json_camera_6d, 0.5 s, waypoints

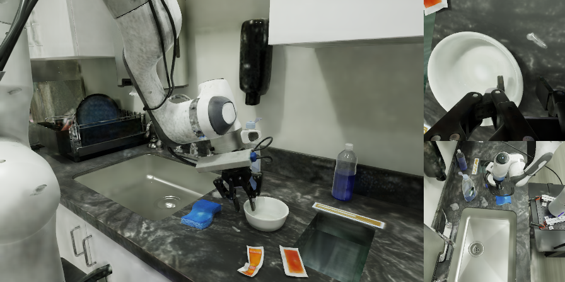R 91 180 722, 26 95 18, -89 17 42, 42. Camera 422, -1 -96 -28
{"arm": {"position": [0.091, 0.180, 0.722], "rotation": [-0.367, 0.265, -0.892, -0.893, 0.167, 0.417], "gripper": 0.042}}

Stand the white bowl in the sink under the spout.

{"arm": {"position": [0.094, 0.180, 0.720], "rotation": [-0.383, 0.270, -0.883, -0.885, 0.167, 0.435], "gripper": 0.042}}
